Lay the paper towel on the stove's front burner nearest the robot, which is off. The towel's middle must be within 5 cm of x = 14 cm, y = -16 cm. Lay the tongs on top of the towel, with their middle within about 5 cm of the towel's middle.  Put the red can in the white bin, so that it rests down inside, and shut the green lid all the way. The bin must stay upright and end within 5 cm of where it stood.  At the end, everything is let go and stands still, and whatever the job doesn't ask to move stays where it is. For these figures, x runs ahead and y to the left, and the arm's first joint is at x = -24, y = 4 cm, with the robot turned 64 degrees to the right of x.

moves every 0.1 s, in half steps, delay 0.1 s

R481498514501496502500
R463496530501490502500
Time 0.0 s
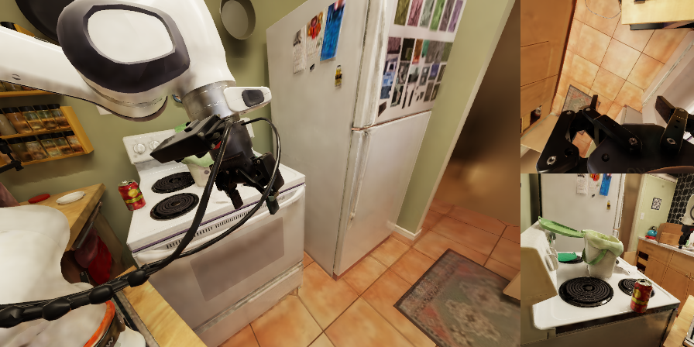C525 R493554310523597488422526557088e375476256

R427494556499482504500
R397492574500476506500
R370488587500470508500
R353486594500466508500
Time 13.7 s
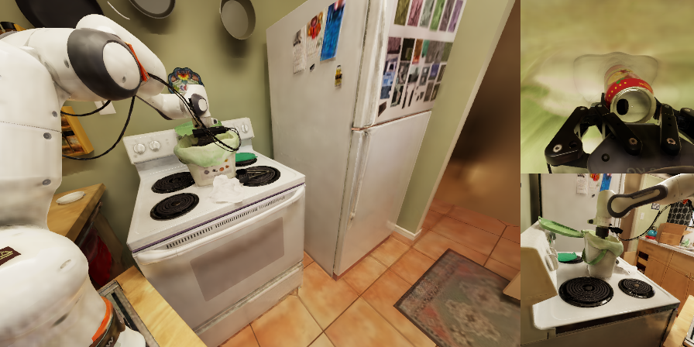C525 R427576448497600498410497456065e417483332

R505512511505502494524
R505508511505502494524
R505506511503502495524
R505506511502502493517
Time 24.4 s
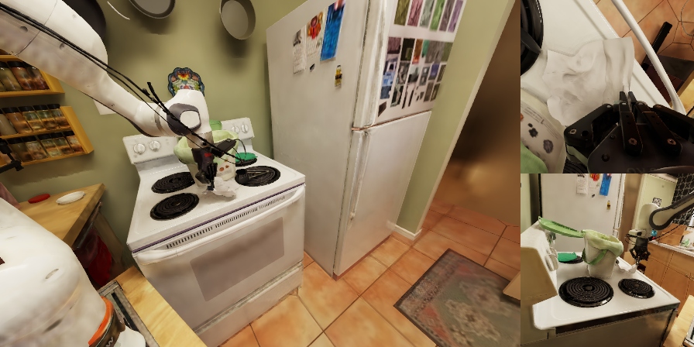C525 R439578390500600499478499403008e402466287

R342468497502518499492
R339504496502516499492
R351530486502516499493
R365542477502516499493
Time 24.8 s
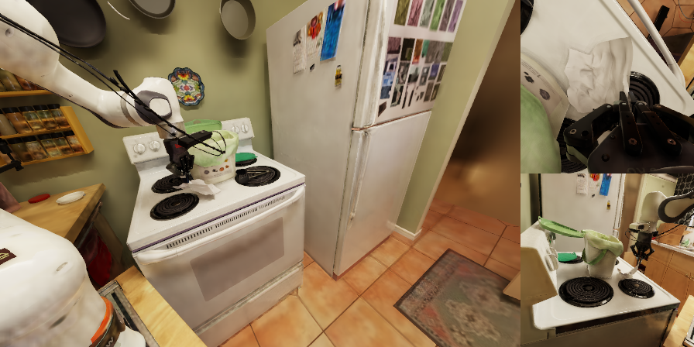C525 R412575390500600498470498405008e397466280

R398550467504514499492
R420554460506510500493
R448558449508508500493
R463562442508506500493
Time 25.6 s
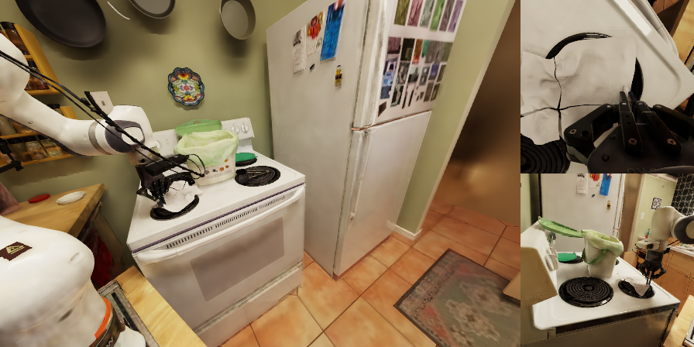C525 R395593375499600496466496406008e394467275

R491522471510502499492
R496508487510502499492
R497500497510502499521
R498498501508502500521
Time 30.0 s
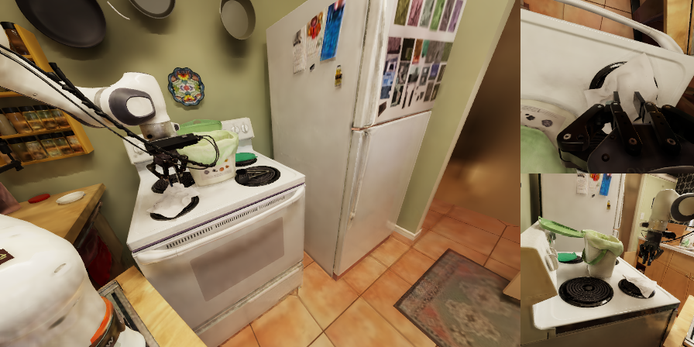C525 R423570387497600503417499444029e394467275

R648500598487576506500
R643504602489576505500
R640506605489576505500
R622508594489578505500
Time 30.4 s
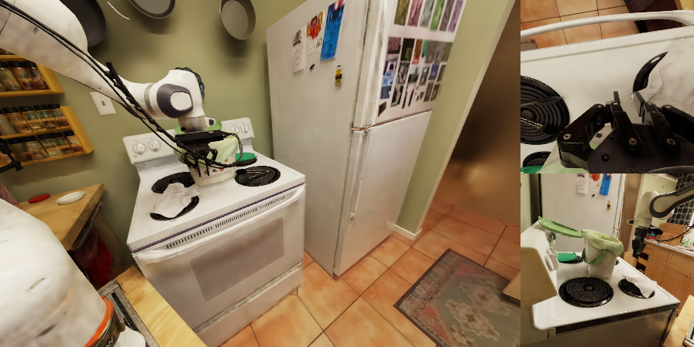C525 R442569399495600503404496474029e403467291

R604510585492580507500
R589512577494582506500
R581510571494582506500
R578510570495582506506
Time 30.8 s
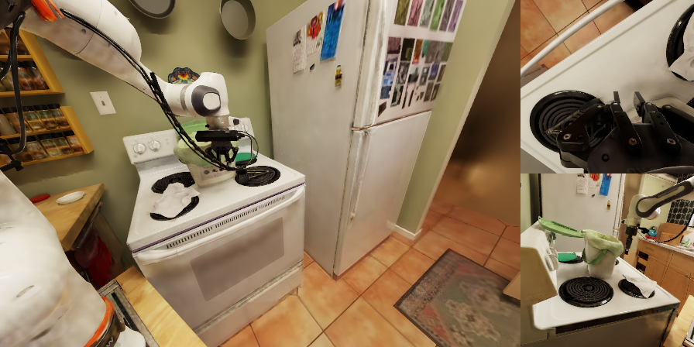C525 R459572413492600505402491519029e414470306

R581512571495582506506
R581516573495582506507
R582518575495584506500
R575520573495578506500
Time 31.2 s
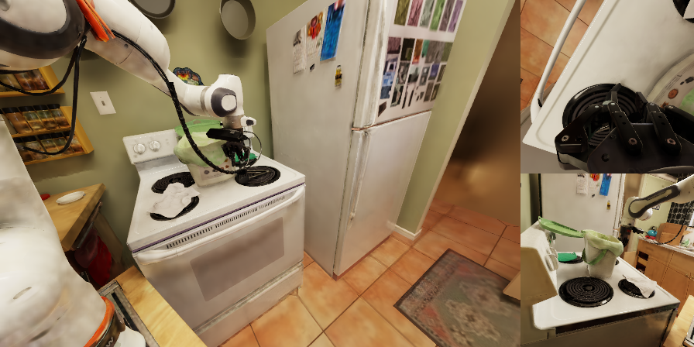C525 R472574423492599509418488556037e422474315

R570520568497572505500
R555516556497558503500
R542512546496546501500
R522506531496530501500
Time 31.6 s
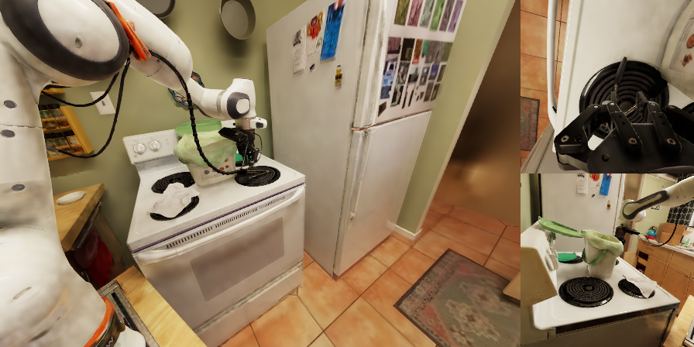C525 R481576430492599511437486577037e428479321

R508502518496518499500
R500500508496510499500
R496498501496506499500
R495498497494506500500
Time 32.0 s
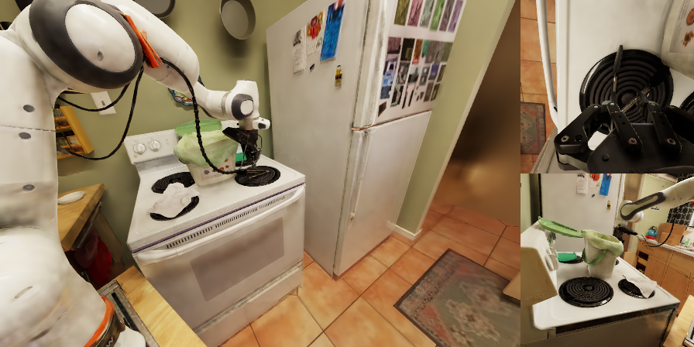C525 R482576432492599512441486579037e429481323

R494498495494504500500
R494500495496504499500
R497500497
hold
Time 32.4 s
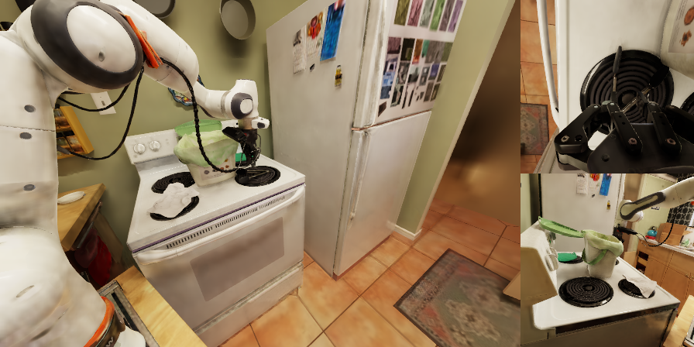C525 R481576432493599510442488581037e429481324

hold
hold
hold
hold
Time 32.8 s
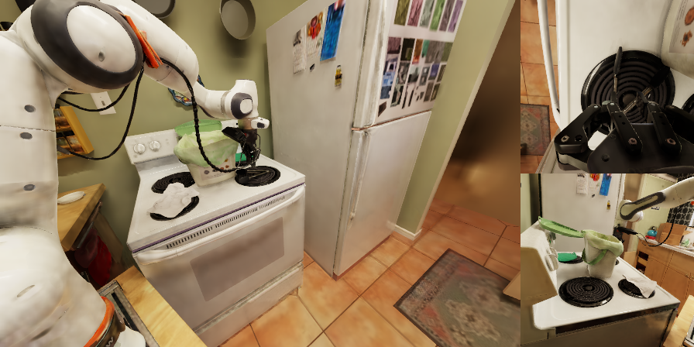C525 R481577432493599510442488581037e429481324

hold
R501518502
R501536502
R501560504500498500500
R502576506
R502582508
R502582506
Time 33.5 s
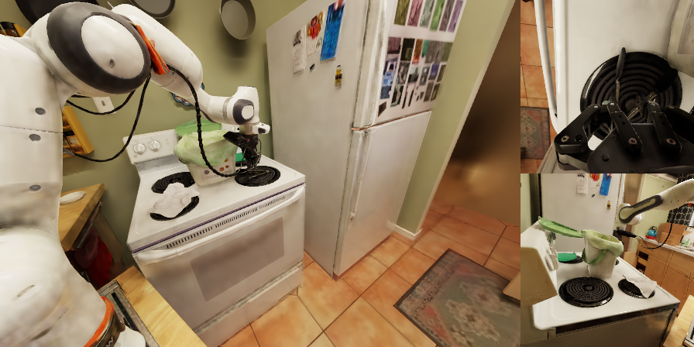C525 R481585432492599508443489581037e431483326

R501568504
R503554501
R502532499
R502516499505498496500
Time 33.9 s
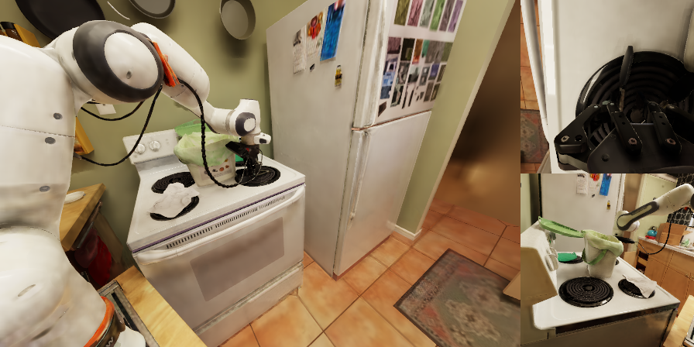C525 R481594433492599508443489581037e433486329

R501506497505496496500
R501502497505496496500
R499502498504496499464
R499502496504498499464
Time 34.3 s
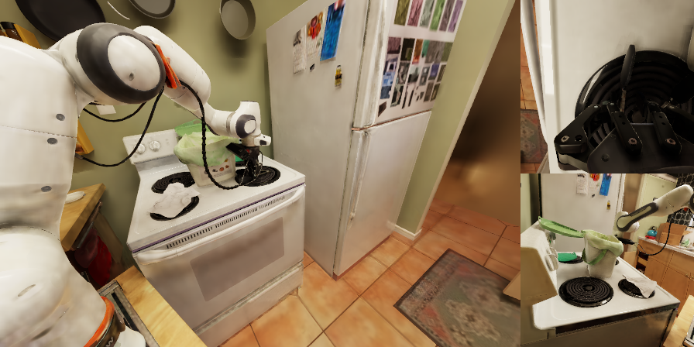C525 R482595433492599508443489581035e433486329

R499502496504498499466
R498500494504498499477
R496498495502498499487
R494496495500498500493
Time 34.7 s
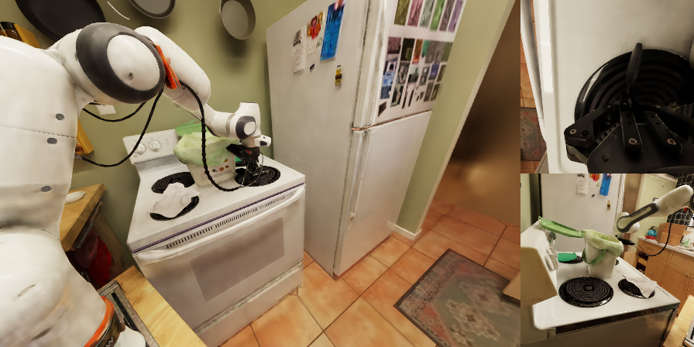C525 R482596433493599510442488581007e433486329

R494496495501498502494
R494496495501500502494
R494496495
R494496495
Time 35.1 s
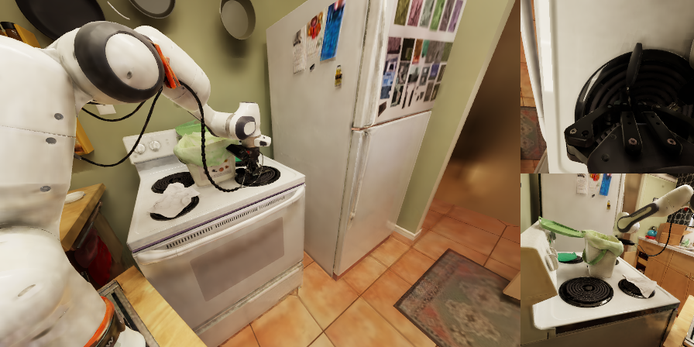C525 R482596432493599509442488580007e433486329

R495496497
R496496501
R495496504
R495496504
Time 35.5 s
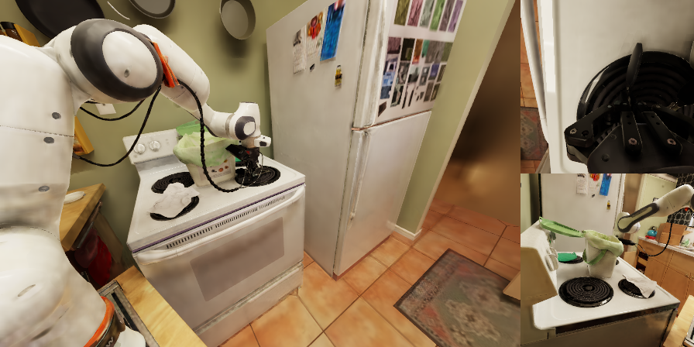C525 R482596432493599509442488580007e432486329

R495496504
R497496503
R497498503
hold
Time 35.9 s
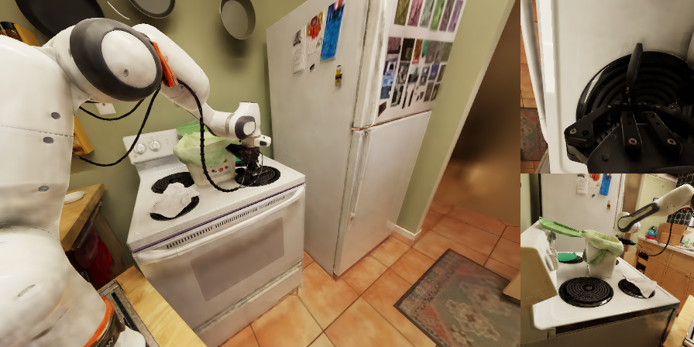C525 R482595432493599510442488580007e432485328

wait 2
R507484489
R516468478
R524440455
R530418430
R489416403495492497494
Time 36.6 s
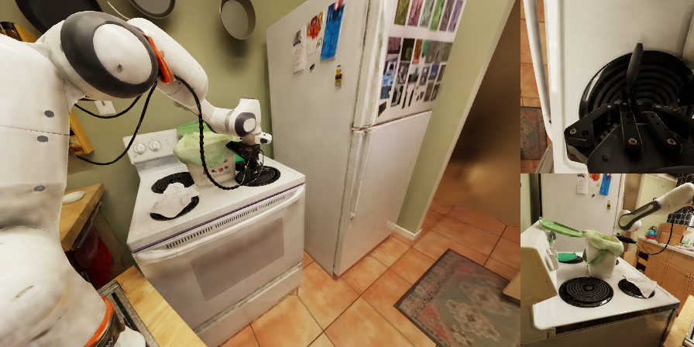C525 R484589430492599511442487580007e430482324

R444426388492484494494
R395448384492478494494
R366466385491478492494
R354480386491480492494
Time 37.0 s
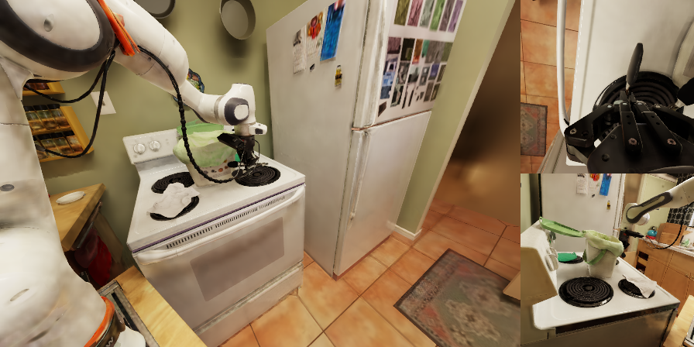C525 R472579416492599507434489574007e421474313

R353486391493482490494
R355490397495484489494
R361490403496486489494
R363492409499490490494
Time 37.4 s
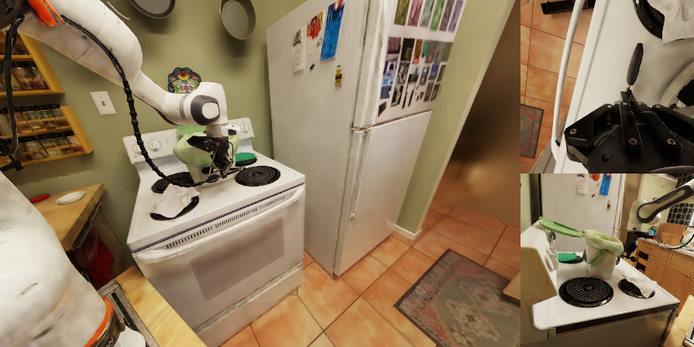C525 R447578402493600501425494566007e408468298

R362492415501492489494
R362492421503494491494
R361490424503494491494
R362492428503494491494
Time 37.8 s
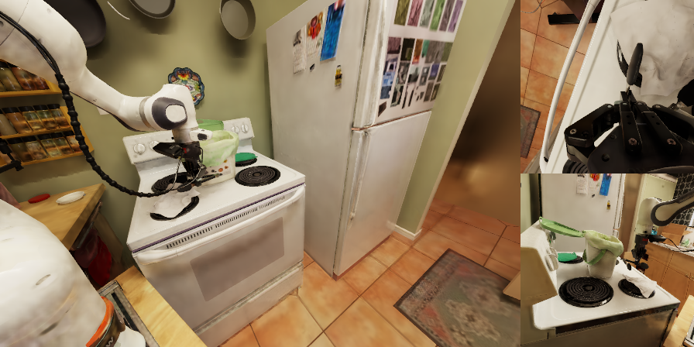C525 R424578389495600498420497560007e397466284

R363494430503494491494
R397522446503496491494
R429550461504500492494
R470564484505504494494
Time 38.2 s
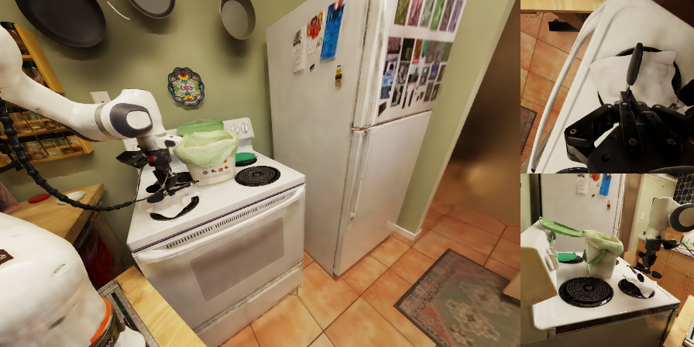C525 R403583378499600498417501556007e391468272

R492568502506504498494
R501558516504506501494
R500550525504504501494
R496530528
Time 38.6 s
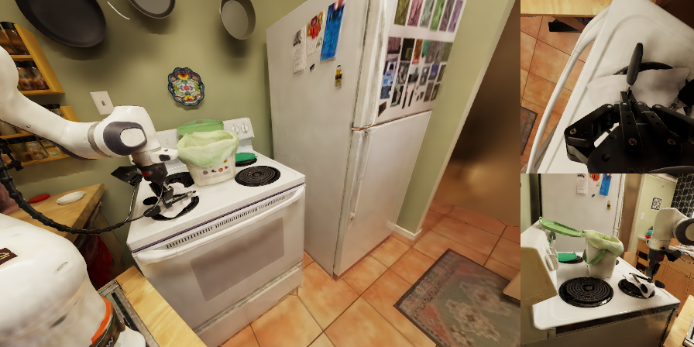C525 R404593375500600498417501556007e391468273

R497514530
R497502530504504499517
R499496530504504499517
R498496528504504499516
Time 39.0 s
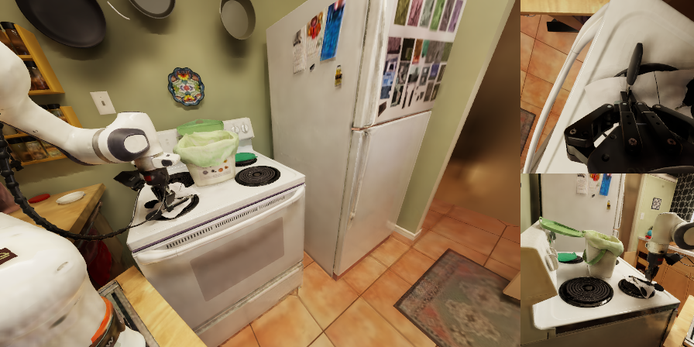C525 R403594375500600498417501556016e391467275

R498496528504504499507
R500496525
R500498519
R502498514
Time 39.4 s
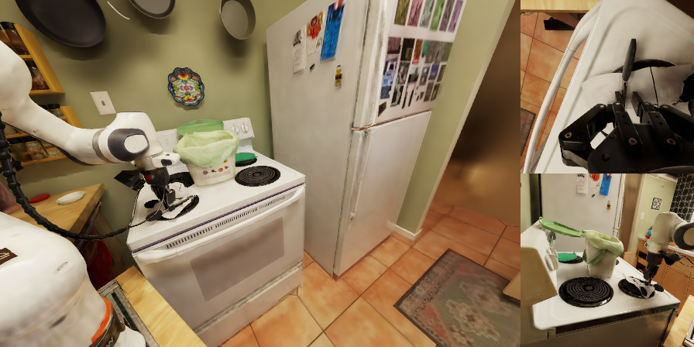C525 R403594378500600500418500557023e392467276

R502500508
R503500503
hold
hold
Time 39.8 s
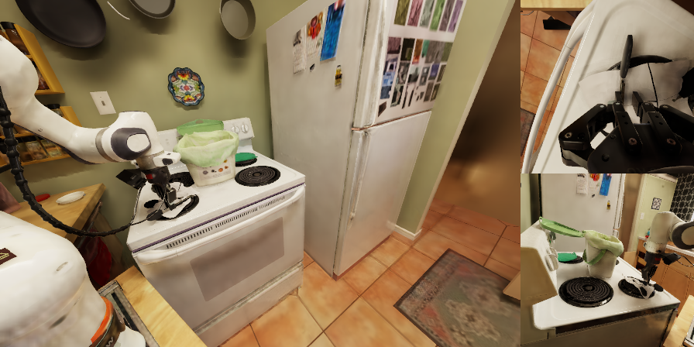C525 R403594379500600500418500557023e392467278

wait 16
R501500496
R501500496
hold
hold
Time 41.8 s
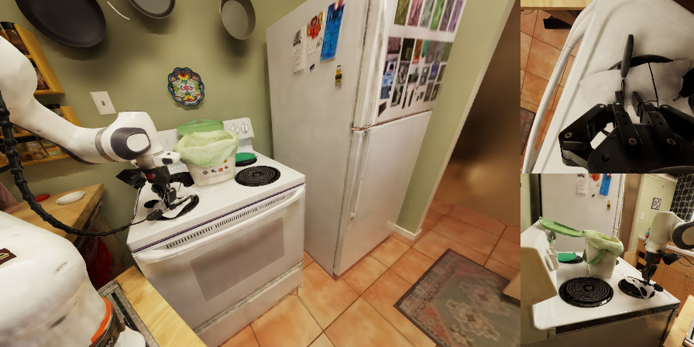C525 R403594379500600500418500557023e392467277

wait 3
R497480499
R497460499
R496422499499494498500
R494392502501486496500
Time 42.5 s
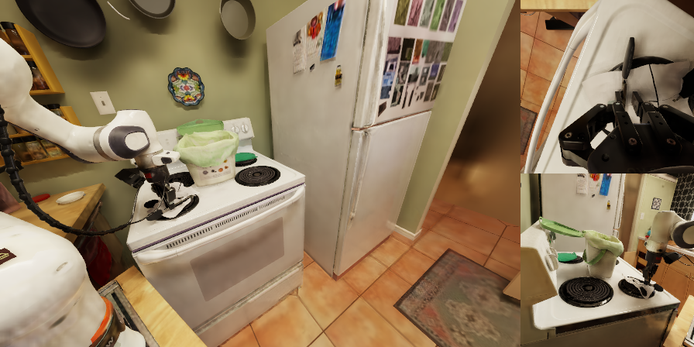C525 R403589378502600499418502557023e390468272

R485366519502468487500
R477354532502452480500
R456360562502440474500
R441372587502434472500
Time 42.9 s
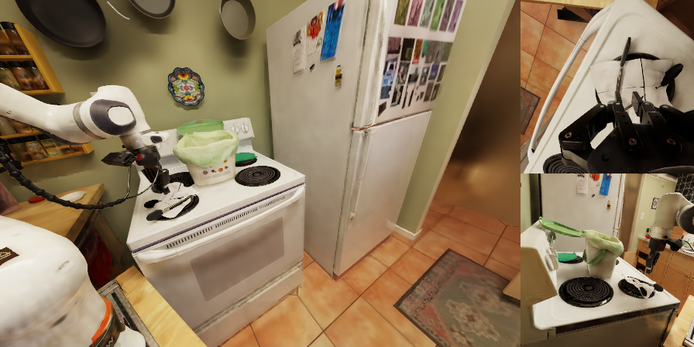C525 R401571381511599502410510542023e388469267

R431388609499432471500
R425400624495432472500
R426412640492434475500
R428422652490434476500
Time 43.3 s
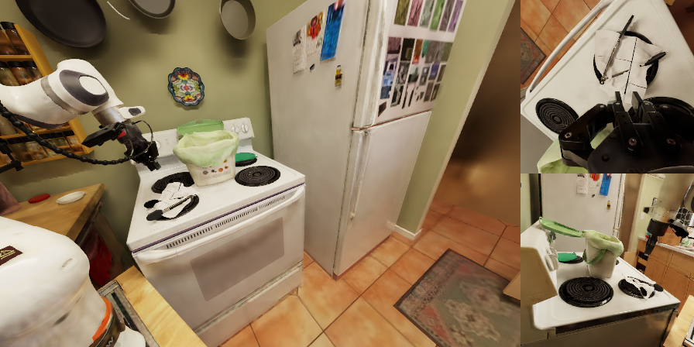C525 R392552394529595511405528512023e388469270

R437434666498444473500
R442442675508452470500
R446452682519462467509
R447458686530468468509
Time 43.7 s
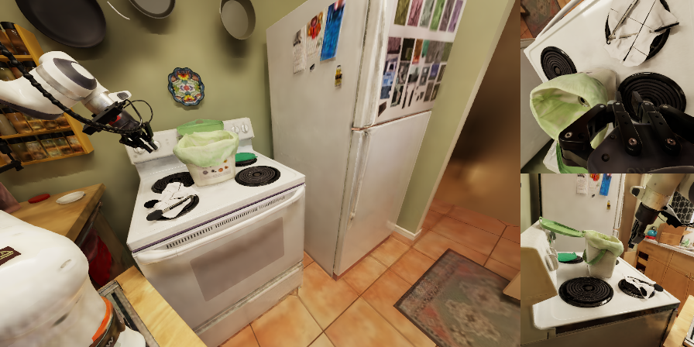C525 R385540415544586525413548490025e390467284

R446466691537474470512
R448474694541474470500
R450482696540476473509
R450490696538476475505
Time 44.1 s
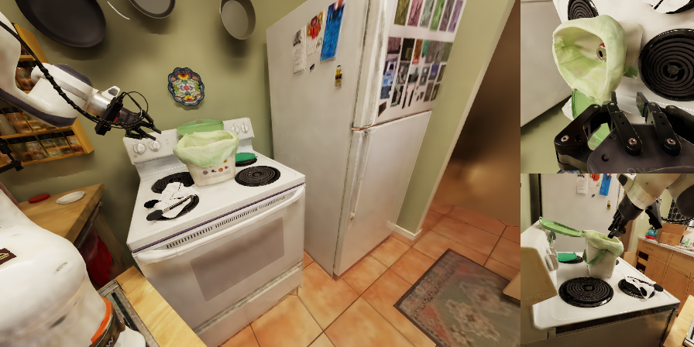C525 R379530443559561553431572493040e395469303

R455500678531480480508
R457506658526484483500
R464514626519488488500
R471518601514492491500
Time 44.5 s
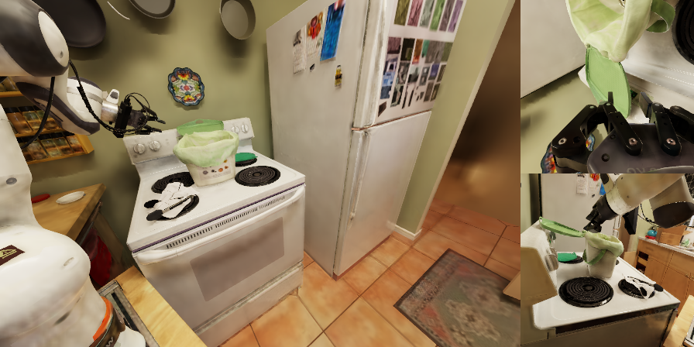C525 R375526461560545566440580500046e399473317

R480524569505496496500
R485528547
R489530531
R492532521
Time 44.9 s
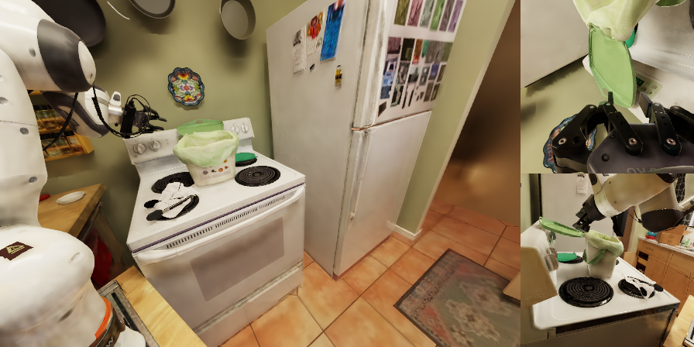C525 R373525467560540569442582503046e399477324

R493532519
R495534518495500504500
R497532518
R498524513
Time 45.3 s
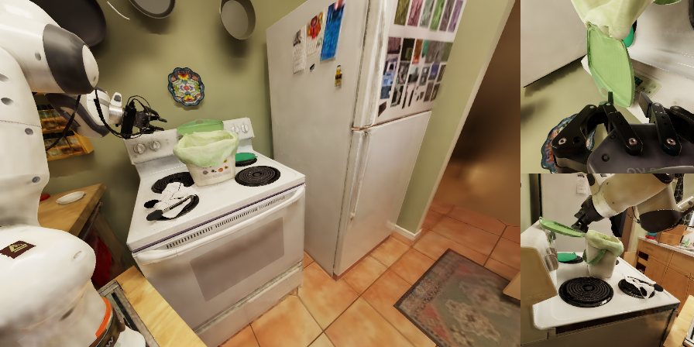C525 R373527468560541569442581502046e399478325

R497512509
R497502503
R497494499
R501494496
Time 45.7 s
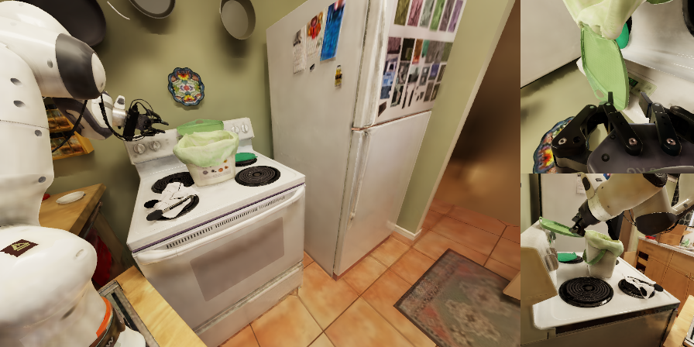C525 R373530470559543568441580501046e399479328

R501494496
R503496495
R503496495
R503496495
R503496495
R503496495
R503498495
R503500495
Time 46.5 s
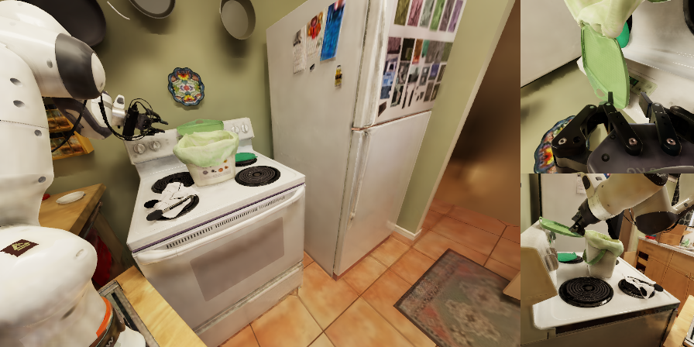C525 R372529470559543568441581501046e399479327

R503502495
R503502497
R503504497
R503504497
R503502497
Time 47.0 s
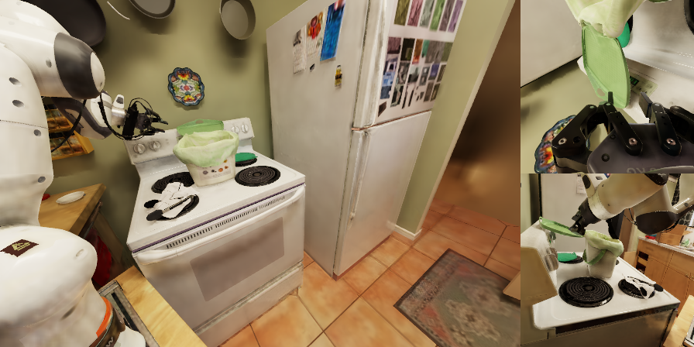C525 R373529470560542568441581501046e399479327

hold
hold
hold
hold
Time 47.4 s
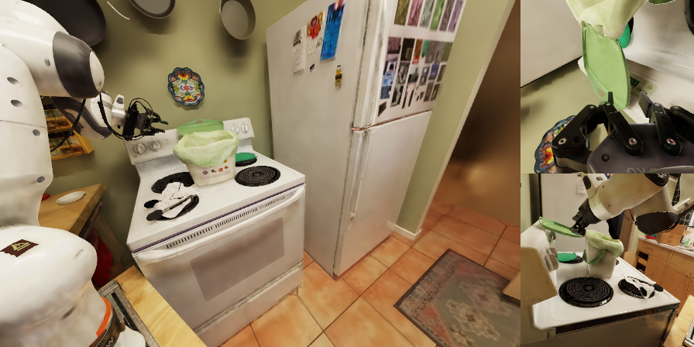C525 R373529470560542568442581501046e399479327

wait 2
R507516515506504498500
R514530531511510496500
R525548553520516496500
R525566572524522495500
R526568582520520498500
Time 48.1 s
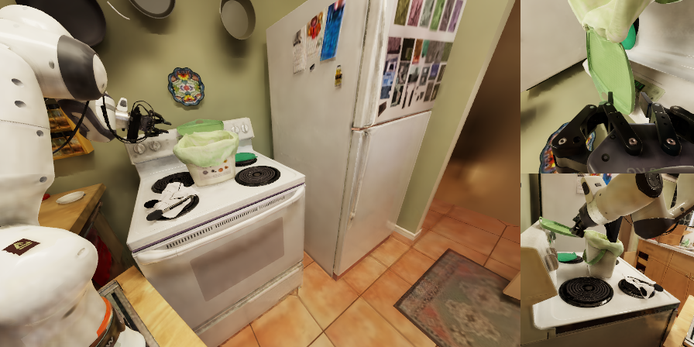C525 R379533473566534567445583511046e399482332

R525564587517516501500
R530548583513512502500
R536532577510508505500
R526492555519512515500
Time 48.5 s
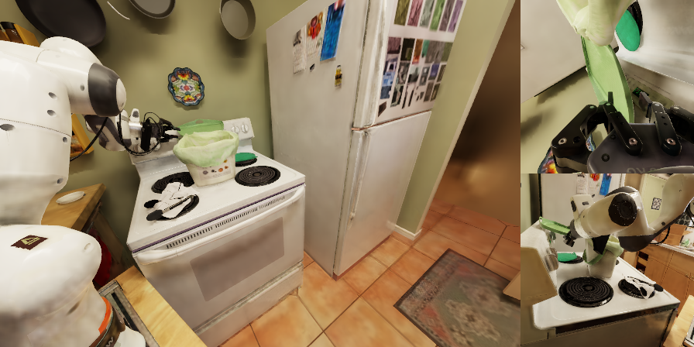C525 R385540481569531565446582518046e399488339

R511460534531514526500
R500432508544518539500
R502416487550520545500
R508410460553522550500
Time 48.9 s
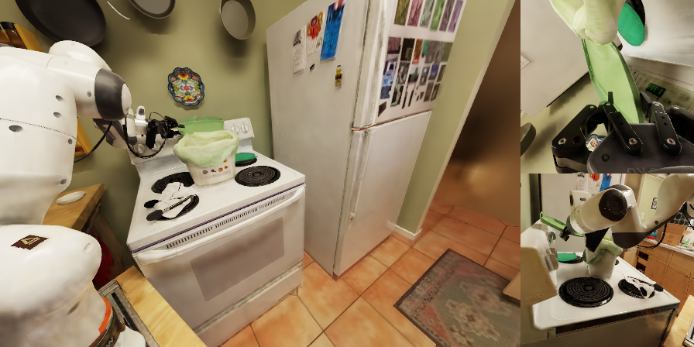C525 R388531483570530564436566539046e400487338

R515408441554522552500
R524424421556522552500
R530438407556522552500
R534460395556522552500
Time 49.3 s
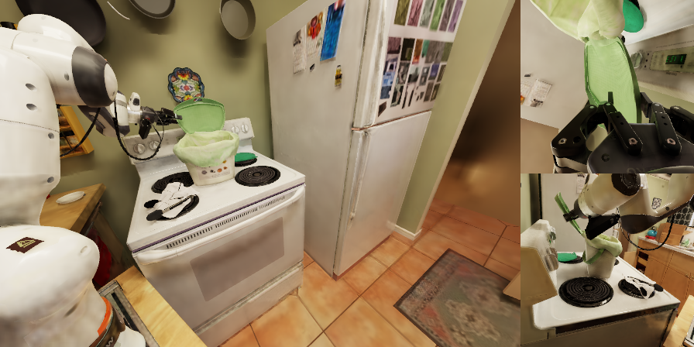C525 R391520476570531564429538560046e400480329

R538474388555522550500
R541490382555522550500
R544504379557522549500
R545520381558524551500
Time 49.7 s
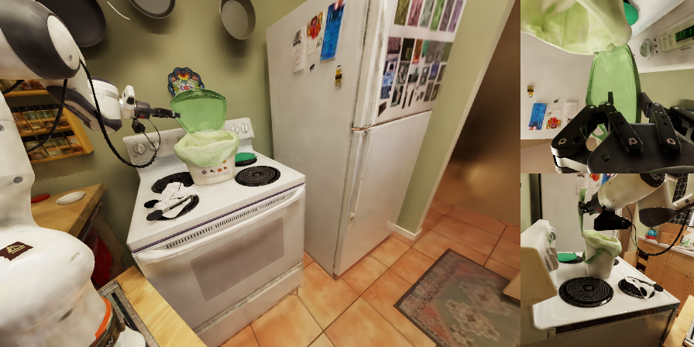C525 R397517459570531565433495574046e399471311

R546534385558524551500
R541544391551526555500
R535552397546526559500
R523552407536528562505
